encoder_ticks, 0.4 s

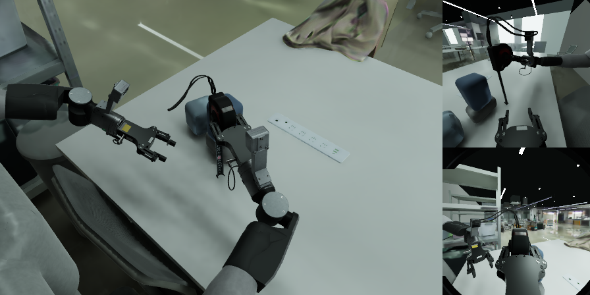R joints 32 18 -29 -65 43 -12 53, 544 29 271, 32 90 28, 94 -33 -1, 42. L joints -29 69 56 -98 -55 -6 -36, 436 143 145, 40 -85 -34, -90 -43 0, 55. Camera 81 -425 853, 48 48 -73, 70 -71 0
2410,2252,1716,1303,2536,1908,2654,42,1717,2830,2688,932,1424,1985,1640,55

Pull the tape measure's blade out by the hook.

2414,2402,1723,1129,2523,2120,2616,0,1717,2830,2688,932,1424,1985,1640,55
